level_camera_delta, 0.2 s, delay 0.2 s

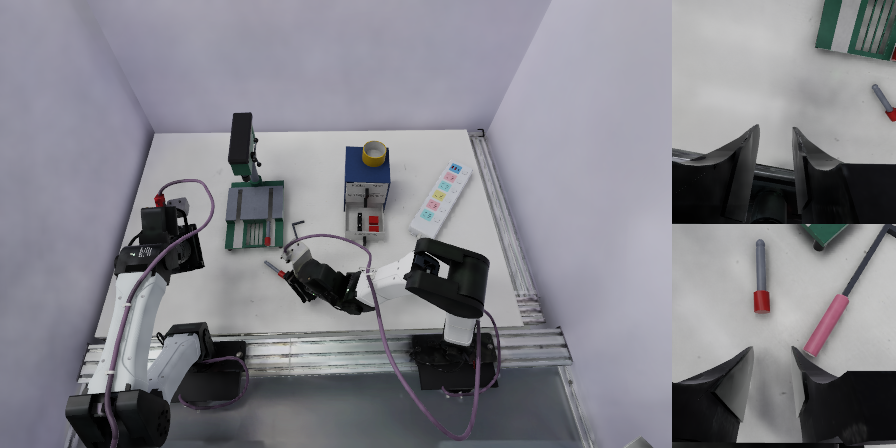R -91 921 369, -64 56 53, 63 -1 77, 36. L -339 803 371, -12 83 55, 98 0 21, 33. Camera 954, 1 86 51, 100 -1 0

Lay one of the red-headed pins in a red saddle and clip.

R482489503503497505500 L500500500500500500501
